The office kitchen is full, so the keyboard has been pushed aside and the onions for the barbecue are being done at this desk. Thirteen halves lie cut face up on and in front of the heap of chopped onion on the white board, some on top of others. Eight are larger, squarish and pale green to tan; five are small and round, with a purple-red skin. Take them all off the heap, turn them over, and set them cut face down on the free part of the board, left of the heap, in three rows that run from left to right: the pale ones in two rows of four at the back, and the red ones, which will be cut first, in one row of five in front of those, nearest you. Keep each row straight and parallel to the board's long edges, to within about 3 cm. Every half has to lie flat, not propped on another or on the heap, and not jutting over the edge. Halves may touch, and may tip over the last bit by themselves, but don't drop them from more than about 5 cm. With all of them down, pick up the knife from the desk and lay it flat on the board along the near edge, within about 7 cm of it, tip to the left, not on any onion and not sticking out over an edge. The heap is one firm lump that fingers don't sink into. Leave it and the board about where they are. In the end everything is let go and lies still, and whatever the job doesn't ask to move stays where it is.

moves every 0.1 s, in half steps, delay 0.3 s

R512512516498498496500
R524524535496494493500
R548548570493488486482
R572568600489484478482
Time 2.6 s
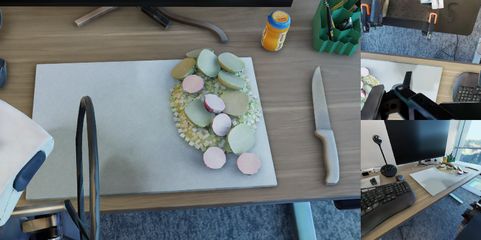C557 R463618281498599516403502477088e510554161

R590588627485480474485
R597598642481476471500
R598600652479474470500
R598600657477474471500
R597600660475474472500
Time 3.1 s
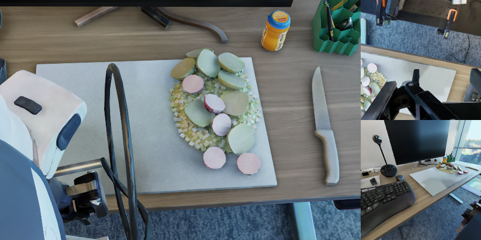C557 R475629295509599513406512469071e506546175

R595600660475474472500
R596602662474474475500
R595602665474474475500
R597604664474474475500
R598606666474474475500
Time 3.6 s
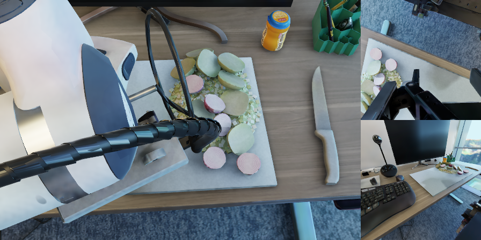C557 R493647320526597503415524453071e500538210

R597606664472476476500
R600606662472476476500
R600604658470478475500
R601602655470480475500
R591594638471482477500
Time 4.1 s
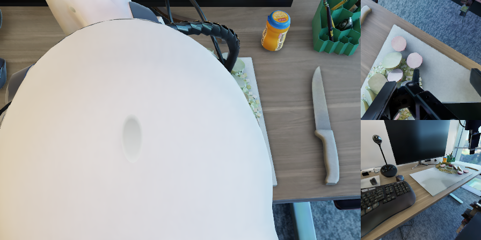C557 R511666347540592494427528438071e500546247

R580584626474484479500
R564570598480488483500
R550558578484490486500
R534532550488494488500
R520512532491496491500
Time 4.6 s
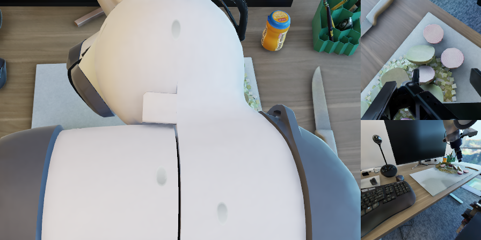C557 R526684369551585486437526427071e502565273

R513496518494496492500
R509488509496496493500
R508488503496496493500
R509490500495498494500
R506492499496498496500
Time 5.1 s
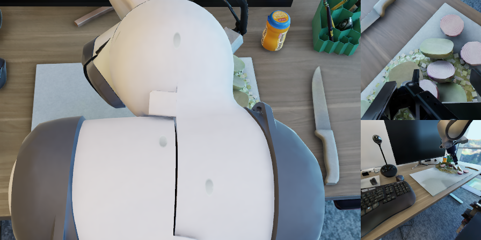C557 R529690375553583485439525425071e502576281

R504496500
hold
R503504501
R502504499
hold
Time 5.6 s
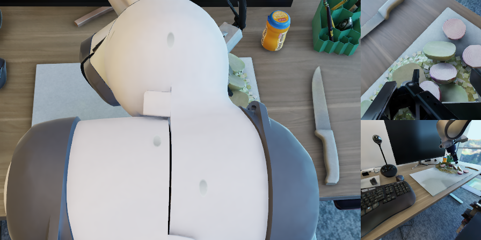C557 R530688375555582484441525423071e501576281

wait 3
R502516499
R504534498
R508554498498500501500
R511566499
R513566505
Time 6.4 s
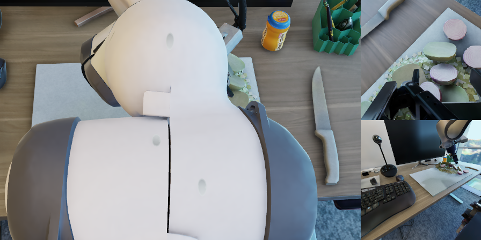C557 R530689375556581483441524423071e501577282

R515560508
R514546511
R512536510
R510528511
R507524510
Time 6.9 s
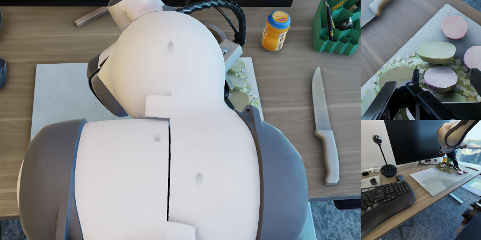C557 R533699373556580481441522422071e501582284

R504518509505500502500
R502514508
R502510508505500502500
R500510509506502504500
R499508507506502504500
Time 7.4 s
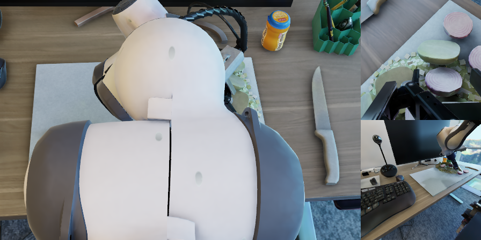C557 R534702373557580481442523422071e502584285

R500508504505502502500
R499506503504502503460
R497504499503502501460
R497502499501500502460
R496500497500500500460
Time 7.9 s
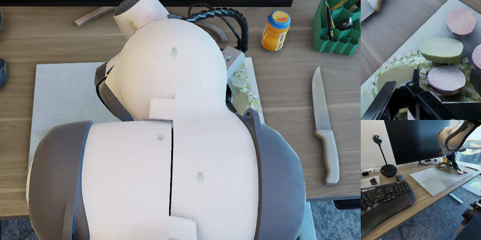C557 R534703375556581483442524422068e502584285

R496484493500500500460
R500466491500502500460
R491436487516518492460
R483408479530532485490
R466404472553554476490
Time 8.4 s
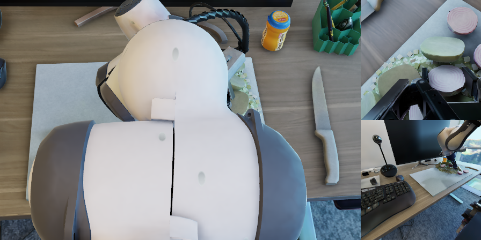C557 R534703375556581483441525423049e501583285

R454410465569568468490
R446432462582576466490
R444452463588578465490
R447470466592576470490
R454480469596576473490
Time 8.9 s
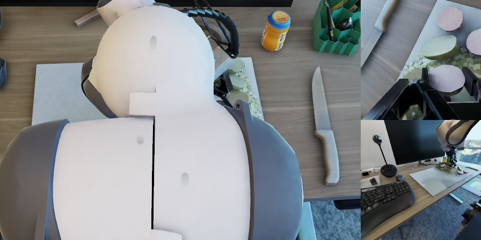C557 R528691375562578490426554459049e496577281

R455486473598574476490
R457490477601572479490
R457496481603568483490
R456504484606566483490
R458518487606562488490
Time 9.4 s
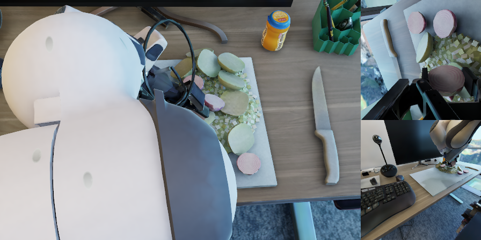C557 R517691372573569502435568535049e483573276

R460530491606558490490
R469542495594548491490
R477550498581540493490
R490550503560528495490
R500546509542518495490
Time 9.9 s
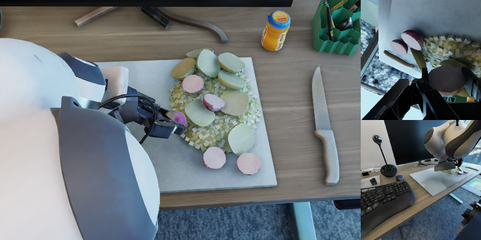C557 R507696369580558514465527590049e471576274

R507536514527510496490
R510528520515506495490
R508518521509502496490
R505512520504500496490
R504504516
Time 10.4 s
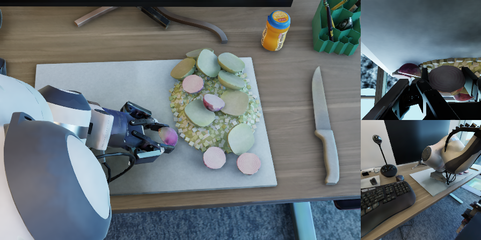C557 R506707367583553517478502598049e464584275

R503496514
R504490512
R504490512
R503490510
R502492508
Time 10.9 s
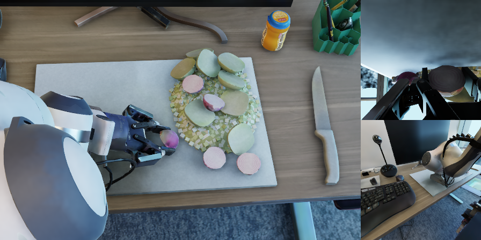C557 R506710368583552518479500598049e463588277

R500494504
R498496501
hold
hold
hold
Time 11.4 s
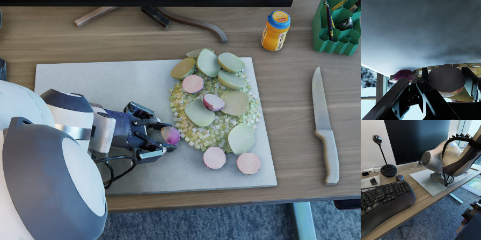C557 R506709370584551519478499598049e463588277

hold
hold
hold
hold
hold
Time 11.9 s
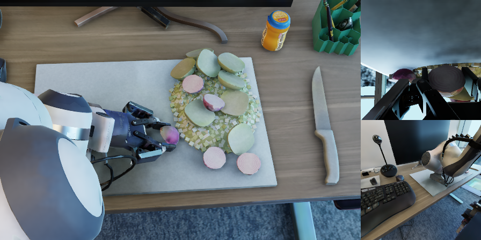C557 R506709370584551519478500597049e463588276

hold
hold
R500498500500500500522
R500498500500500500522
R500498500500500500522
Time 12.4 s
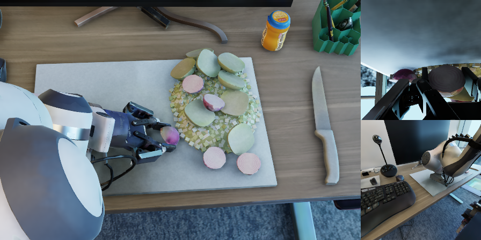C557 R506709370584551519478500598049e463588276

R500498500500500500514
R497480499500500500505
R493460499
R504426512493496499500
R512398521488492499500
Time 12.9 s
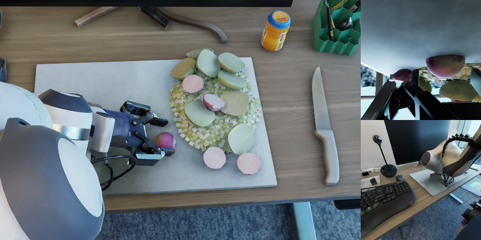C557 R506709370584551519478500598071e463587276

R543388541477486498500
R570392557470480497500
R586422560467480496500
R589448563470480497500
R571484554477482498500
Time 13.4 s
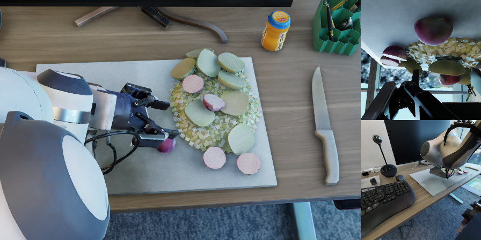C557 R509695377583552520472509595071e466583275

R552510546484482499500
R527518531491486500500
R508520521496490500500
R496516515497492499500
R494510514500494500500
